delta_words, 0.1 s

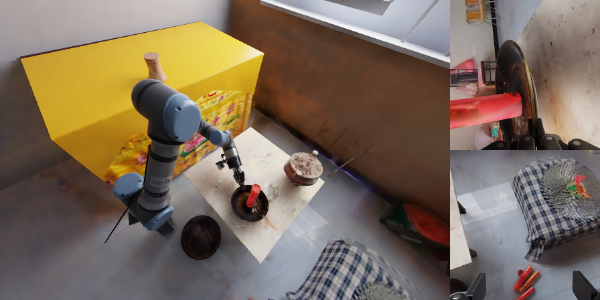R 235 436 -176, 42 89 20, 39 2 -92, 88. L 141 803 371, 33 39 -86, -14 92 36, 4. Camera 858, 5 79 61, 100 -6 0

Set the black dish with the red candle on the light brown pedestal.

L left 1 up 42 away 1 tipaway 0 close 4
